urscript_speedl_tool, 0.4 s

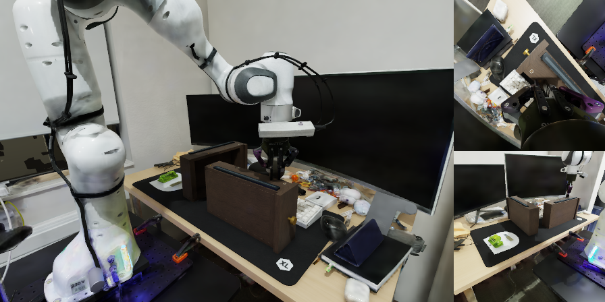R 139 281 646, 0 100 0, -100 0 2, 19. Camera 488, -1 29 96, 100 3 0

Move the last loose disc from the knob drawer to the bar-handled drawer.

speedl(in_tool([-0.002, 0.001, -0.002, 0.00, -0.01, 0.00]), a=5)
rq_move(255)
